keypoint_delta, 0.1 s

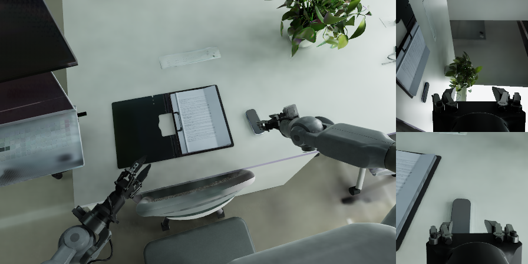R 275 1029 546, -24 79 56, 91 -2 41, 64. L -155 799 277, 55 3 83, -2 -100 5, 72. Camera 1092, 0 90 43, 100 0 0

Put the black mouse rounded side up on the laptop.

R563476505502514474500505496 L500500500500495500500504500
